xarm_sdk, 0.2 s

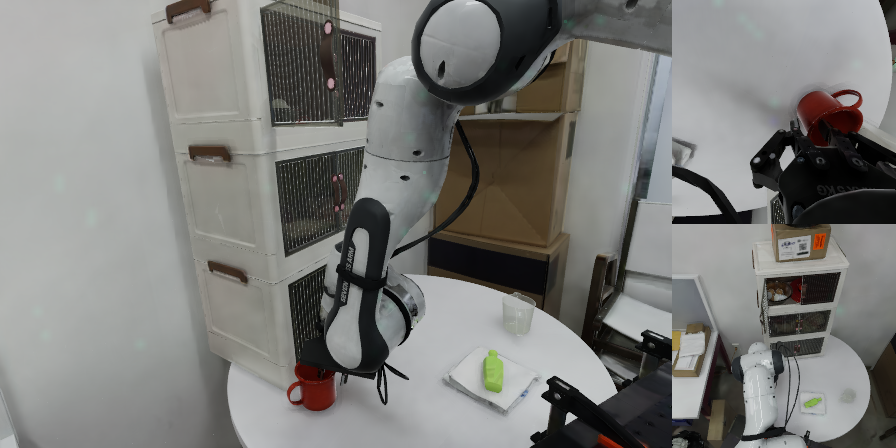R 592 219 63, 30 1 -95, 57 80 19, 39. Camera -7 484 591, 86 -42 -28, -46 -89 -6
arm.set_servo_cartesian([592.5, 219.3, 62.7, 168.9, 13.3, 142.0])
arm.set_gripper_position(386)

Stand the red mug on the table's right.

arm.set_servo_cartesian([592.6, 218.9, 62.8, 168.8, 13.3, 142.1])
arm.set_gripper_position(351)
